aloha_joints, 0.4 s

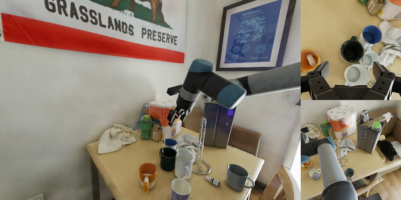R joints -177 -89 109 -136 -100 1, 565 119 319, 43 -15 -89, -3 -99 15, 72. Camera 196 585 540, 76 -61 -20, -62 -78 4
[-3.094, -1.553, 1.907, -2.371, -1.743, 0.009, 0.85]

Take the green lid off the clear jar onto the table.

[-3.239, -1.991, 2.211, -2.664, -1.913, 0.168, 0.85]
